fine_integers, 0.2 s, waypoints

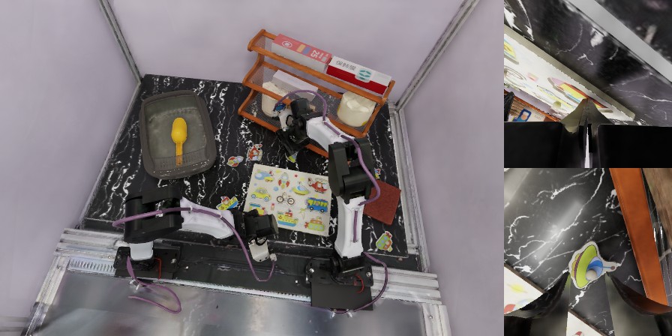R 436 -154 33, 28 26 -92, 67 -75 0, 34. L 174 -28 15, 43 -26 -87, -36 83 -42, 0. Camera -165 -34 975, 48 3 -88, 6 -100 1
43634,-15359,3306,-27575,-10489,-5444,3422,17442,-2834,1462,-6383,26480,-5089,0

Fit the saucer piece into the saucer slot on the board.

43254,-15901,2085,-27601,-10336,-5245,3464,16206,-1177,-689,-6583,27233,-4281,0
